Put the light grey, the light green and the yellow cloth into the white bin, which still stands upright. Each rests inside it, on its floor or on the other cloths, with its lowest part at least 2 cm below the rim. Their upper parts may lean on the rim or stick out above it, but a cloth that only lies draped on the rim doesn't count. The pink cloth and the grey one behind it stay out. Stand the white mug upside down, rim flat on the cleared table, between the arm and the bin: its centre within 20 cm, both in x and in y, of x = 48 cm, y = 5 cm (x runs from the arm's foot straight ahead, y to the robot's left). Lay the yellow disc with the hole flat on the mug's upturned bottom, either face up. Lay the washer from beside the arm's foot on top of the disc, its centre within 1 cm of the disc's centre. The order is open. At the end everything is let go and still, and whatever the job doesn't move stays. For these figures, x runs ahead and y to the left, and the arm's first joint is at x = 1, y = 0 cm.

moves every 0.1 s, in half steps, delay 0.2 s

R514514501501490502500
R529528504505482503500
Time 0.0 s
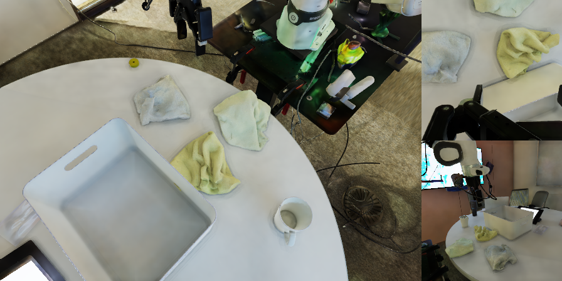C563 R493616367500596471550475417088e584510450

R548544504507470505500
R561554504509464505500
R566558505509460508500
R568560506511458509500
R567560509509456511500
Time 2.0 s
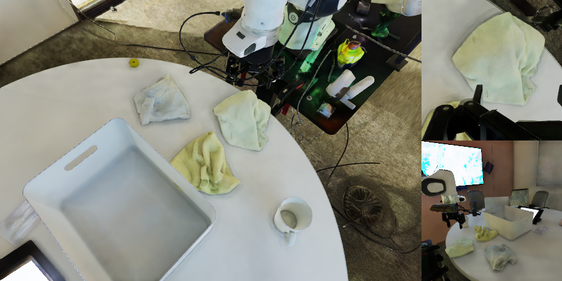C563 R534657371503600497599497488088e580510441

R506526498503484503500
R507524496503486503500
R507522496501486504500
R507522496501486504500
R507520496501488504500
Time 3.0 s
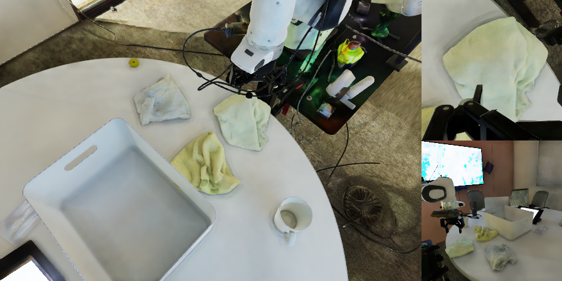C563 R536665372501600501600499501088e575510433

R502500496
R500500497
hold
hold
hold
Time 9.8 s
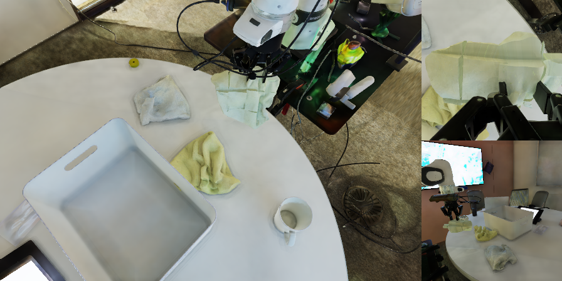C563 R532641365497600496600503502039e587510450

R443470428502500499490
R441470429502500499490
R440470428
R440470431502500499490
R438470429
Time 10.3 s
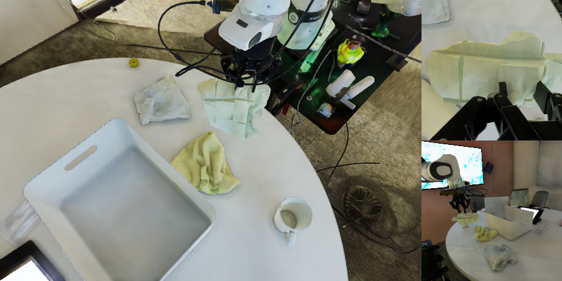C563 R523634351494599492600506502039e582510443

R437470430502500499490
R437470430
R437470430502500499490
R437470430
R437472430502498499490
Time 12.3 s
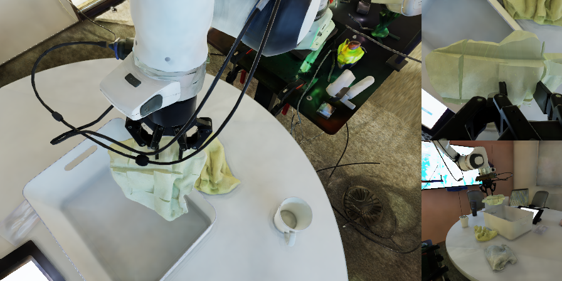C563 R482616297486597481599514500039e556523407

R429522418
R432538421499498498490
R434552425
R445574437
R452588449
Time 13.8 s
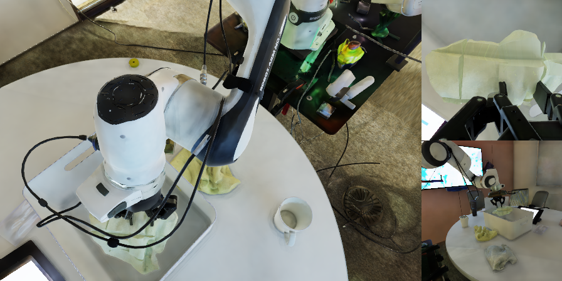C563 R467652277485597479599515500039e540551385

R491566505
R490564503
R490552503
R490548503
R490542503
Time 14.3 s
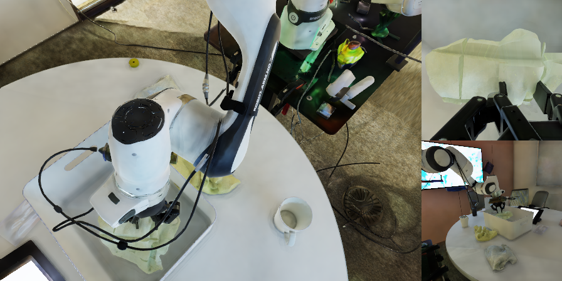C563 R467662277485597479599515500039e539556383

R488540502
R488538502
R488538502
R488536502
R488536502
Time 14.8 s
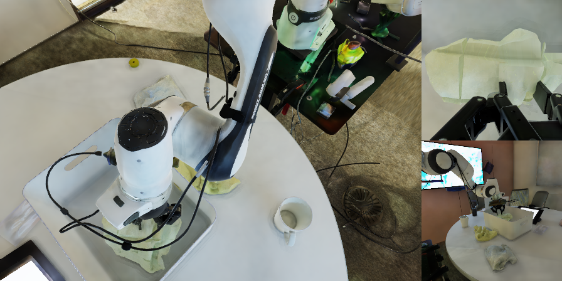C563 R468667277485597479599515500039e538559382

R488536502
R488530502
R488524502
R488518502
R488516502
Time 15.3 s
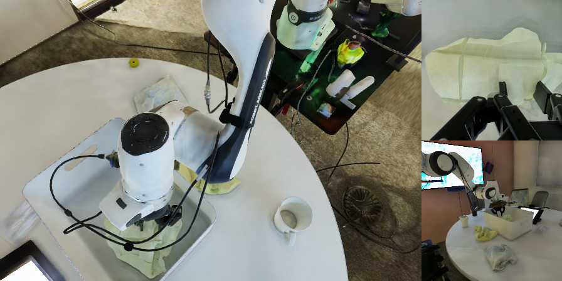C563 R468670277485597479599515500039e538561381

R488514502
R491512502
R496506501
hold
R506498498
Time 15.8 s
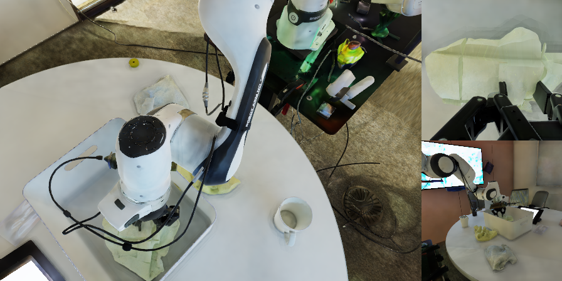C563 R465673278485597479599515500038e537563381

R509496498
R507498499
R506498501
R504498502
R503498503
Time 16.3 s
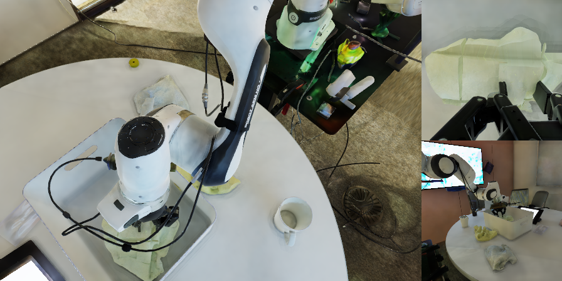C563 R466673277485597479599515501038e537563381

R503498503
R503498503
R503498503
R503498503
R503498503
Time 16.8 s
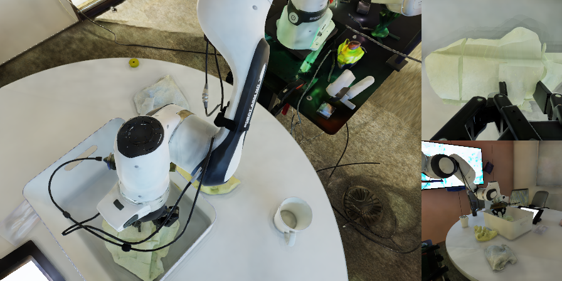C563 R466673277486597479599515500038e536563381

hold
hold
R501498502498500501463
R501498502498500501464
R501498502498500501464
hold
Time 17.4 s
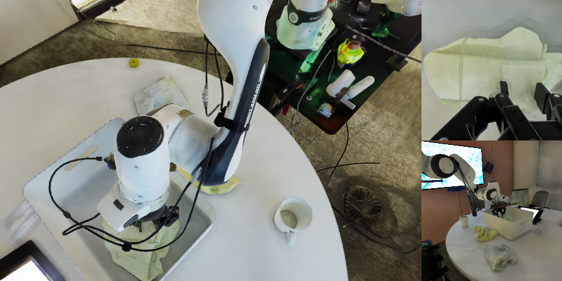C563 R466673277486597479599514501036e536563381

hold
hold
hold
hold
hold
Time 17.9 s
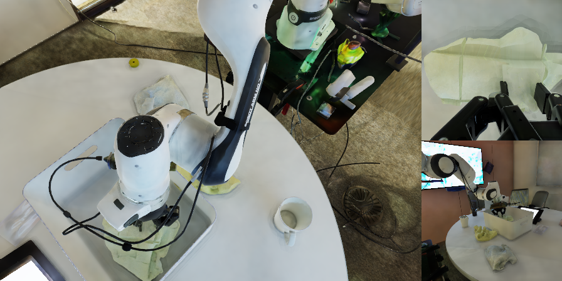C563 R466672277486597478599515500036e537563381

hold
hold
hold
hold
R500500500500500500540
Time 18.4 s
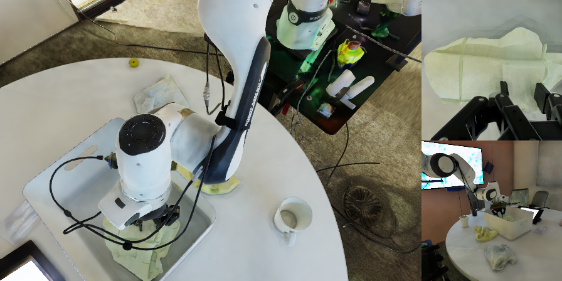C563 R466672277486596478599515500036e537562381

R500500500500500500540
R500500500500500500540
R500500500500500500531
R500502500500500500521
R500502500500500500511
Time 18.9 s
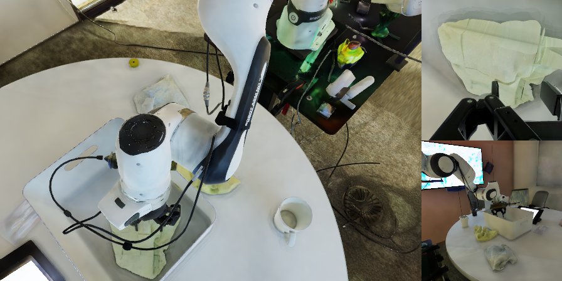C563 R466672277485596478599515500064e537562381

hold
hold
hold
hold
hold
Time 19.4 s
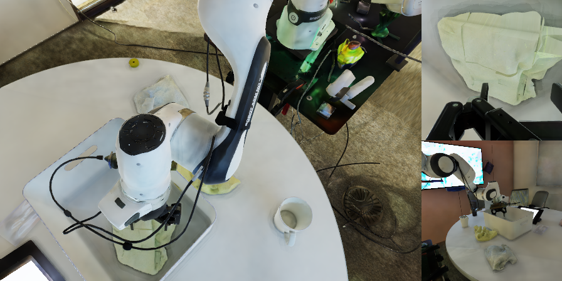C563 R466672277486596478599515500076e537561382

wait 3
R500476503502506499500
R499452506503512497500
R499410511503524495500
R501376520505532493500
R502358540508540491500
R503354557509546489500
R506382579509546489512
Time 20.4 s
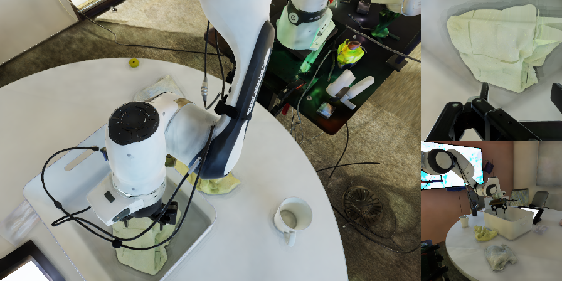C563 R465658277485597478599512489076e539555384

R506412591509544489512
R506450604508540491509
R506474610508538491500
R507490614508534491500
R507496614506532492500
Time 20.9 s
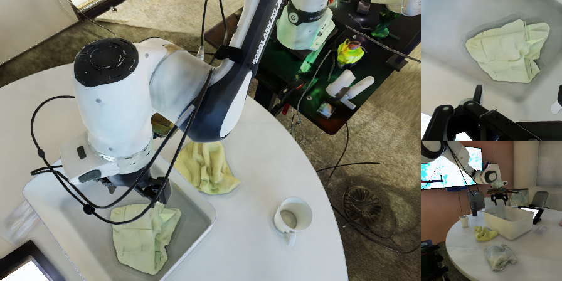C563 R463641291486598484594508466088e543542391

R505496613505532493500
R503496610503532495500
R503494607503530495500
R502494605502530496500
R501494604502530496500
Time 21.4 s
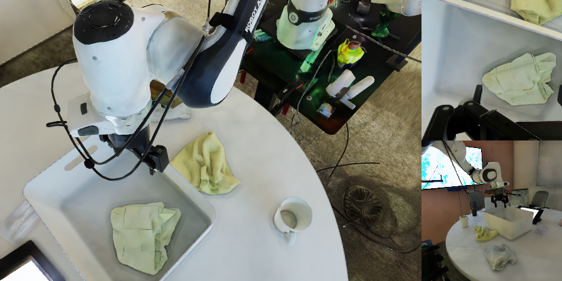C563 R463642310489599490587505451088e546533398

R499494602502530496500
R498496601501530494500
R498498598501530494500
R498502598502530496500
R497506596502530496500
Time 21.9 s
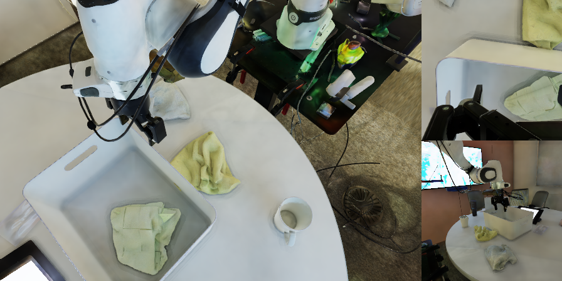C563 R462642329491599494578503438088e548527405

R497512593500530497500
R496516592500532497500
R495520590500532497500
R493522589502530496500
R492522587502530496500
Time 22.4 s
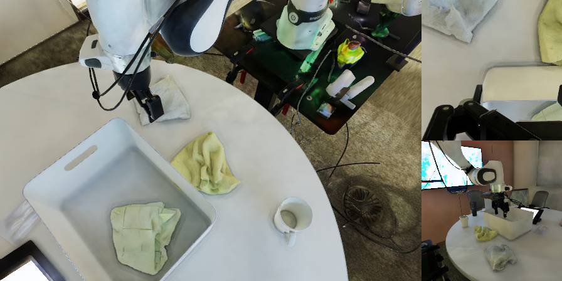C563 R461647348494600496567501426088e549524411

R491522586500530497500
R490526584500530497500
R491528583500530497500
R492516556502522499500
R492522543502522499500
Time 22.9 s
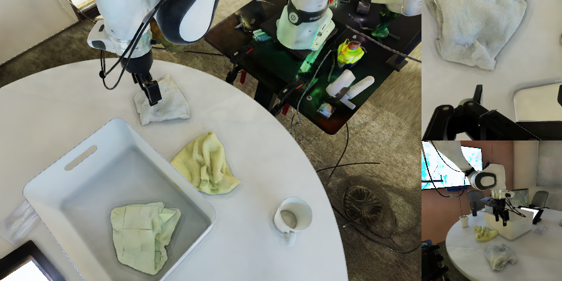C563 R460653365497600498554500416088e548522414

R492524530502522499500
R490530529502522499500
R487524522500516500500
R483526514501514502500
R481528508501514502500
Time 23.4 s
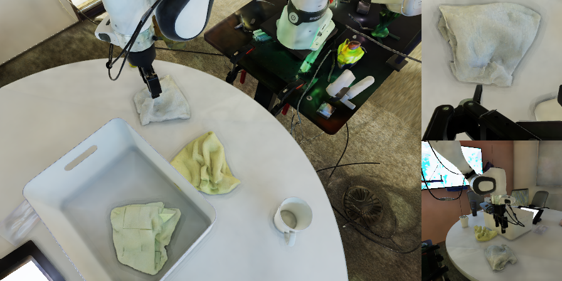C563 R461659373499600499545499411088e547523415

R483528504503514500500
R481526503503512500500
R481524503503512500500
R478522502501510502500
R478520502501510502500
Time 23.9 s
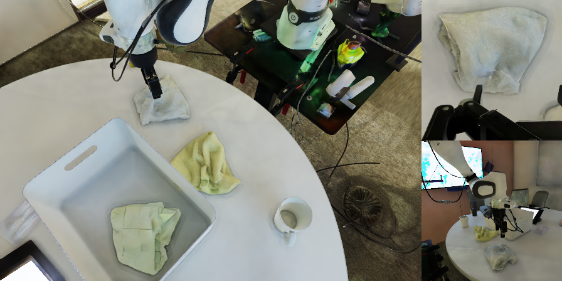C563 R461663375500600499540499409088e545524414

R478520502501510502500
R479514500501508502500
R481510495501508502500
R481506493501506502500
R481502493
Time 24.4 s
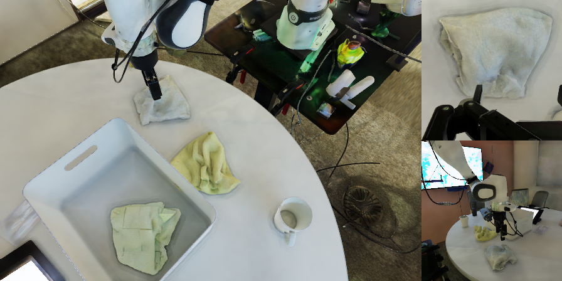C563 R461666377501600500538499407088e544525413

R481502493
R481502493
R481502493
R484502493
R489502496
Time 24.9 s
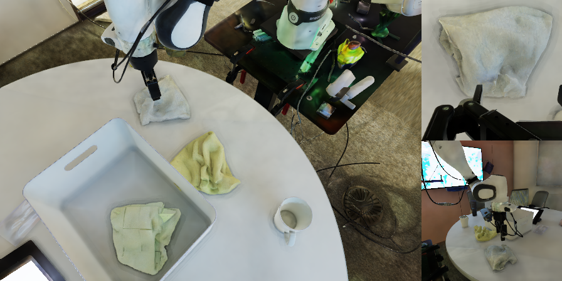C563 R460666376500600499536500407088e543526413

R494502499
hold
hold
R504498502
R504496502
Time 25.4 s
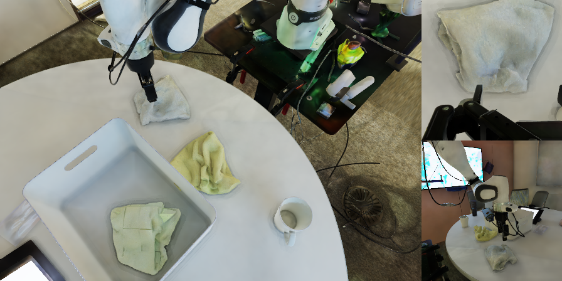C563 R458667376499600500535500406088e542527412

R504496502
R504496502
R504496502
R506496501
R506496501
R503496500
R503496500
R503496500
R503496500
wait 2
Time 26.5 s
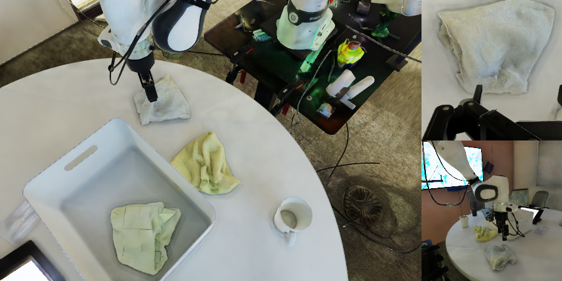C563 R458666376500600500536500407088e542527412

hold
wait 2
R501526502
R501552502
R500584500
R493608498
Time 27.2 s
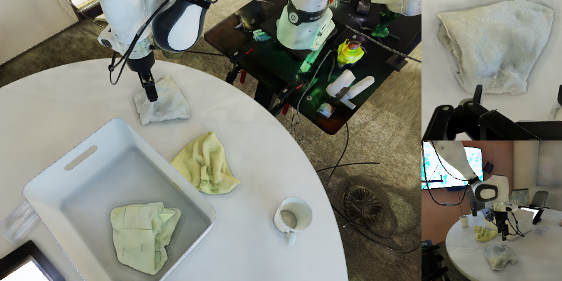C563 R459667376501600500536500407088e541528411

R489614496
R486610496
R479596494
R475584492
R474562491497498505460
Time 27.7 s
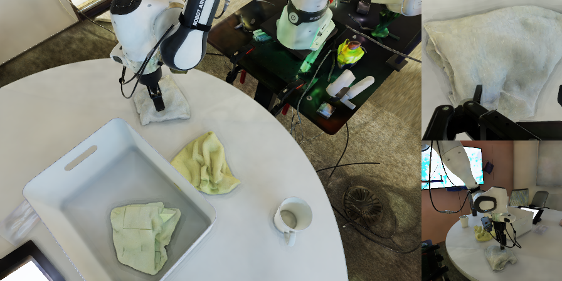C563 R462683377502600501535501406088e536533408

R475548492497498505460
R481540495497498503460
R489542496498498501460
R493546495498496501460
R498546494500496500460
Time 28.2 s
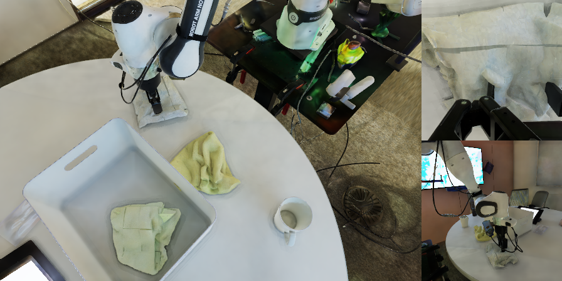C563 R459686377500600500534500406053e533536406

R502548499500498500460
R501550502502498499460
R503550503502498499460
R503550503502498499460
R503550503
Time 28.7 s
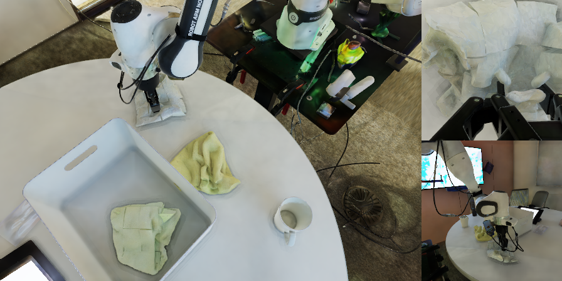C563 R458686376499600500535500406043e533536406

R503550503
R503550503
R503550503
R505546506
R506536510
R509526514
R511516517
R514508520
R515500521
R516484526
R516468526
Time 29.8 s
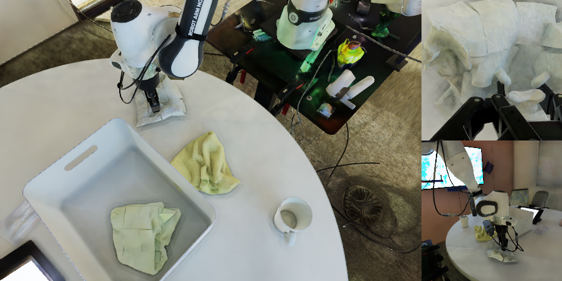C563 R458685376499600500535500406043e534535407

R516434526
R518404524
R518374521500496500460
R520354517500498500460
R520344515498500501460
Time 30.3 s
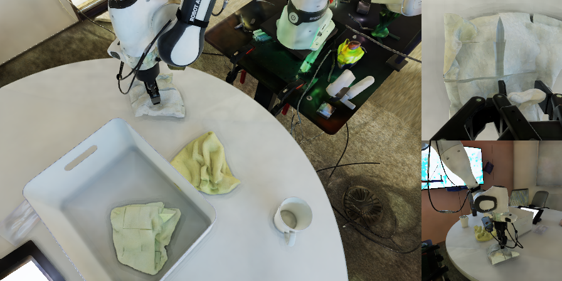C563 R459675379500600500535500406040e539529412

R519344510498500501460
R518348506
R517354504
R514358501
R510360499
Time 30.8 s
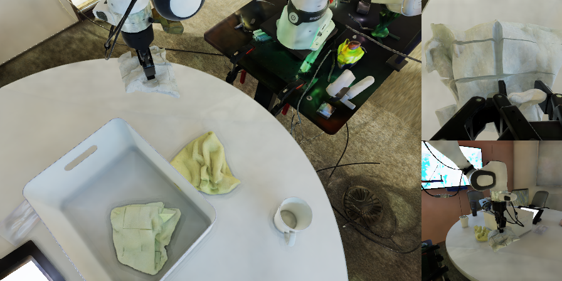C563 R461646381500600500536500407040e552518423

R505360496
R501358494
R498400491
R497446490
R495488488
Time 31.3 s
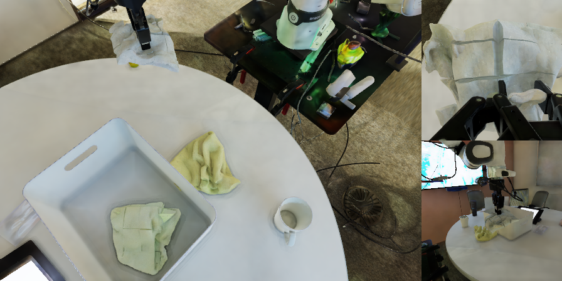C563 R462620383500600500535500406040e562512433

R495512488
R500500500
R500500500
hold
R501498494
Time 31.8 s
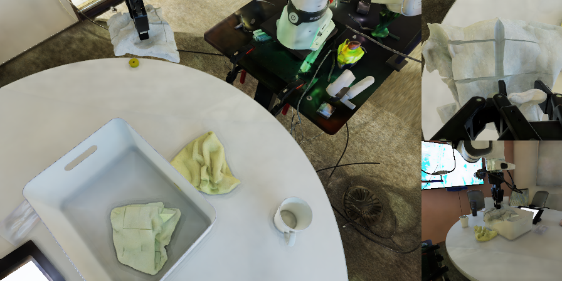C563 R463617383500600500535500406040e564512435

R501500492
R501500492
R501500492
R499500493
R498500494
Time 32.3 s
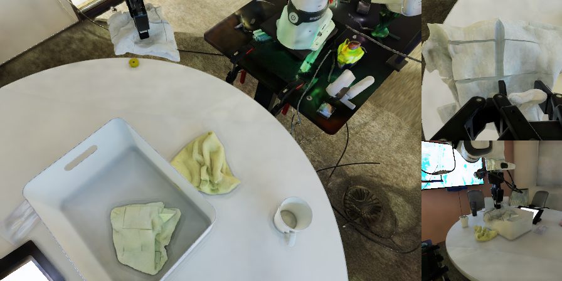C563 R463617383500600500535500407040e564512436

R497500497
R496500498
R496500498
R496500498
R496500498
R497500497
R496500498
R497500497
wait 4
R491496476497500503490
R484490456495500504490
R476486431494500505490
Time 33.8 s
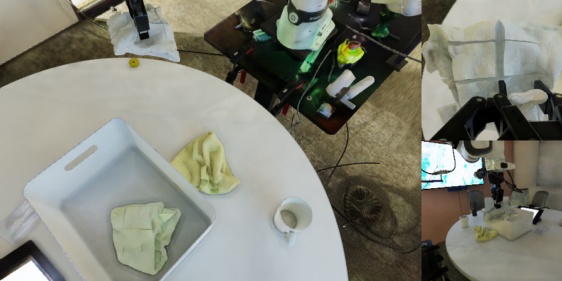C563 R463617383499600500536500407039e564512435

R472486417494500505490
R466488409494502505490
R463492406497502505490
R460496406497502505490
R460498406497500505490
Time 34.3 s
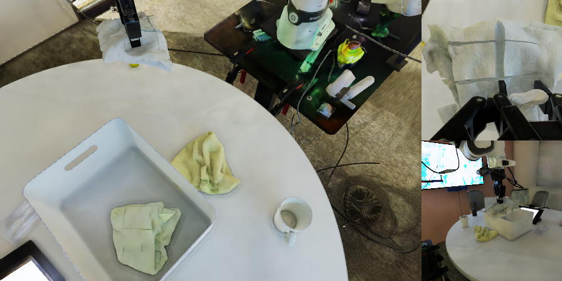C563 R459613369495600495535497407039e562513431

R457500405495500507490
R459502407494500505490
R459504407494502505490
R459506407494502505490
R457508405495500507490
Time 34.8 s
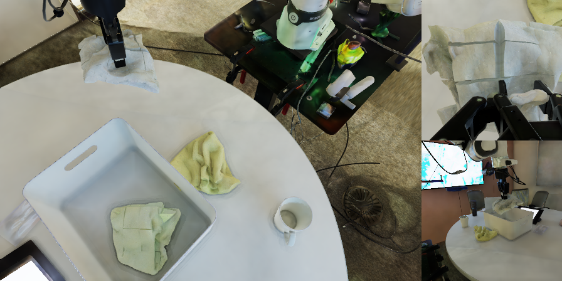C563 R453611352491599490536494407039e557516423

R458510402497500505490
R458512402497500505490
R458512402495502507490
R458512402494502505490
R456512404494500505490
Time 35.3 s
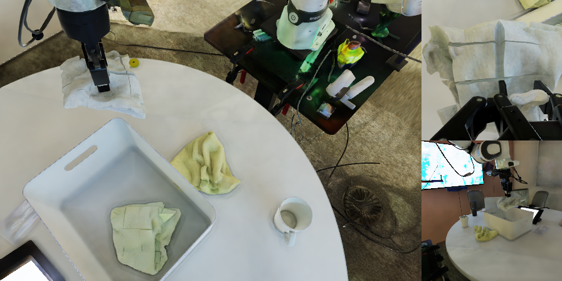C563 R447611335487598487536492407039e551521414

R456510404494500505490
R455510402495500507490
R455512402495502507490
R456514401494502505490
R458526402492500506490
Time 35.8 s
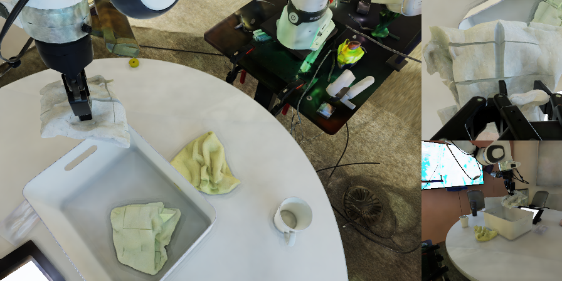C563 R442611319483597483536490407039e546529405

R456536407492500506490
R460558418494500505490
R464574431
R472590451
R476598465
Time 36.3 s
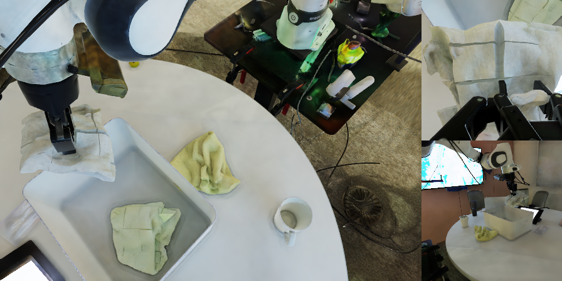C563 R437617304479596479537488408038e540539396

R482600479
R487600487
R489600493
R492600496
R494602499
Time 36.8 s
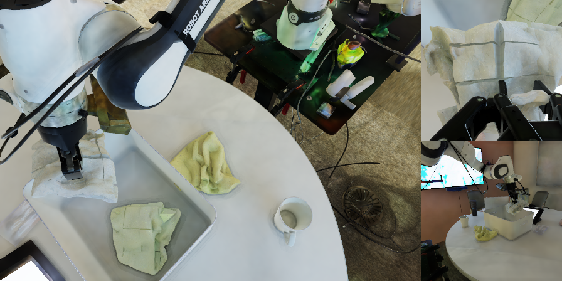C563 R434634299478595479537488408038e536548391

R496602501
R498604504
R497604505
R498576507
R498570507
